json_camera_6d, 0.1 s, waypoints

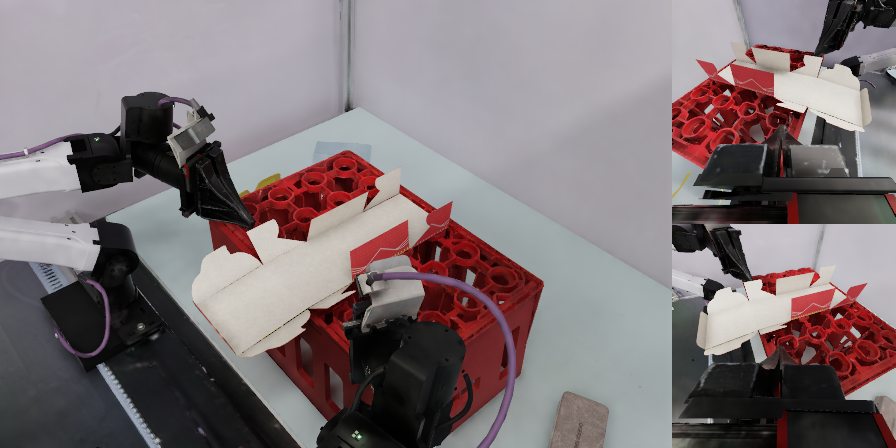R 29 119 743, -28 -54 79, 96 -19 21, 0. L -133 -10 902, 87 40 -29, -48 57 -66, 0. Camera 817, 1 -76 -65
{"right": {"position": [0.029, 0.119, 0.743], "rotation": [-0.034, -0.819, -0.573, 0.960, -0.187, 0.210], "gripper": 0.000}, "left": {"position": [-0.133, -0.010, 0.902], "rotation": [0.096, -0.720, -0.687, -0.484, 0.569, -0.665], "gripper": 0.000}}

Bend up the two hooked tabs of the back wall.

{"right": {"position": [0.029, 0.121, 0.745], "rotation": [-0.018, -0.828, -0.561, 0.960, -0.171, 0.223], "gripper": 0.000}, "left": {"position": [-0.133, -0.008, 0.903], "rotation": [0.107, -0.725, -0.680, -0.480, 0.562, -0.674], "gripper": 0.000}}
